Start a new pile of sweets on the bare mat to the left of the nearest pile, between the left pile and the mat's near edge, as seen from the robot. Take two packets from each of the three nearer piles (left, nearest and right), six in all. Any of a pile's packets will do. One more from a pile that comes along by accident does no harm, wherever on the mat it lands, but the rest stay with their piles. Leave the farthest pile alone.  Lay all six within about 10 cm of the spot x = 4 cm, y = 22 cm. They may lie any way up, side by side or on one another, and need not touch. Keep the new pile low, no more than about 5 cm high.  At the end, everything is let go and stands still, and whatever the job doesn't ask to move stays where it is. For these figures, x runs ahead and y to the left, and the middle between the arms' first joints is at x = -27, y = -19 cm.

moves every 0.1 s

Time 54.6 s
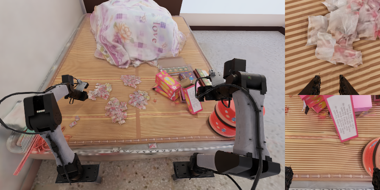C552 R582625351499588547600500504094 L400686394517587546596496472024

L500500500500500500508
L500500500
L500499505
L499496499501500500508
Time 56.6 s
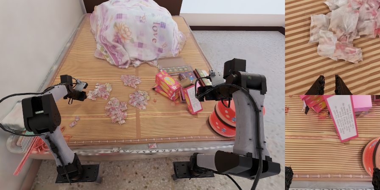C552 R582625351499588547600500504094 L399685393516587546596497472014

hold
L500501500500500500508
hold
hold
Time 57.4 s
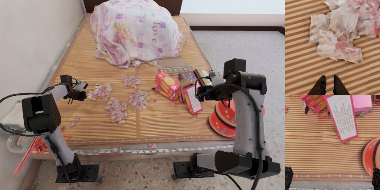C552 R582625351499588547600500504094 L399685393516587546596497472011

hold
hold
L500500501500500500508
hold
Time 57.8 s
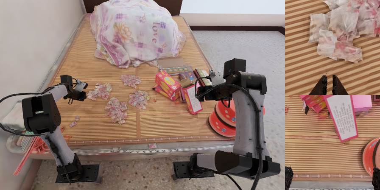C552 R582625351499588547600500504094 L399686393516587546596497472009

hold
L500500501500500500508
hold
hold
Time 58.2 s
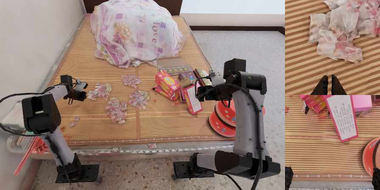C552 R582625351499588547600500504094 L399686393516587546596497472007

L499500501500500500508
hold
hold
L500500501500500500508
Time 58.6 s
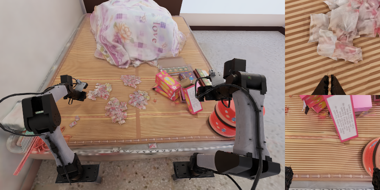C552 R582625351499588547600500504094 L399686393516587546596497472006

hold
hold
L500500501500500500508
hold
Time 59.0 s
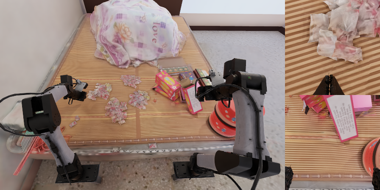C552 R582625351499588547600500504094 L399686393516587546596497472003

hold
L500500501500500500508
hold
hold
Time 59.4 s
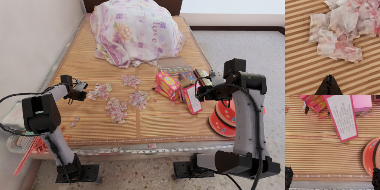C552 R582625351499588547600500504094 L399686393516587546596497472001

L499500501500500500508
hold
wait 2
L501502499
L501502499
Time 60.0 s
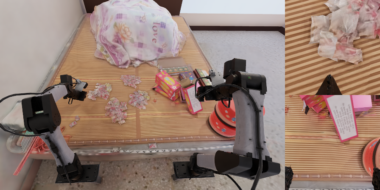C552 R582625351499588547600500504094 L399685394516587546596497472000

L501503505498500500540
L501504512497499501540
L501506520495499501526
L503511522492498501505
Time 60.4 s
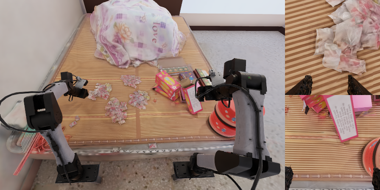C552 R582625351499588547600500504094 L399684400516587547596498471043

L503516523490498501500
L502518522488497502500
L501525512487497502500
L501530501486497501500
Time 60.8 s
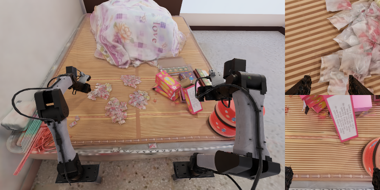C552 R582625351499588547600500504094 L400686411515589543596497472044

L500532489487497501500
L499530487488497500500
L499521489492498501500
L499515492494498501500
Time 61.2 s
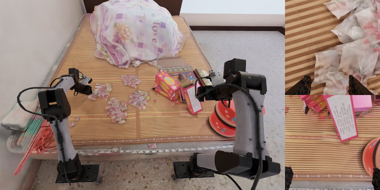C552 R582625351499588547600500504094 L400692409516592536596494473044

L498511494496498501500
L498510494496498501500
L498510494496498501500
L498511494496498501500
L499511494496499501500
L500510495496499501500
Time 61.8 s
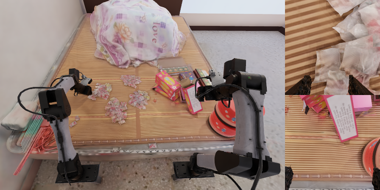C552 R582625351499588547600500504094 L400693408515593535596494474044

L500511495496500500500
L501512496497500500500
L501510497498500500500
L501508498498500500500
